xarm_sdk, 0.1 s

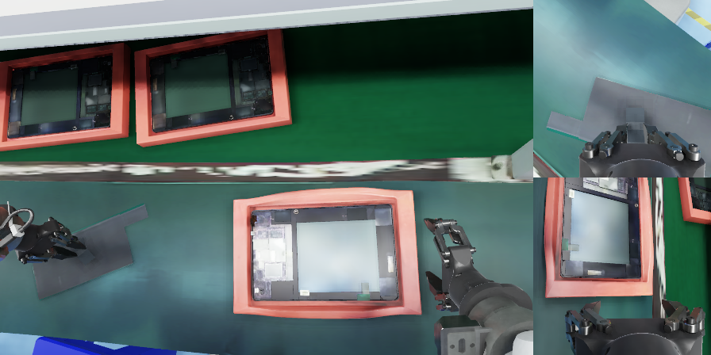R 350 -269 118, 43 26 -87, 89 6 46, 89. L 326 384 47, -13 -10 -99, -63 78 0, 24. Camera 315 -184 853, 19 22 -96, 4 -97 -22
right.set_servo_cartesian([349.7, -268.7, 118.1, 152.2, -11.8, 100.0])
right.set_gripper_position(846)
left.set_servo_cartesian([325.5, 383.8, 46.9, 179.9, -9.7, -141.2])
left.set_gripper_position(230)

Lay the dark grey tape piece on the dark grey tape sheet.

right.set_servo_cartesian([349.7, -268.6, 117.9, 152.2, -11.8, 100.1])
right.set_gripper_position(849)
left.set_servo_cartesian([324.8, 387.8, 22.9, 179.7, -9.9, -141.3])
left.set_gripper_position(130)
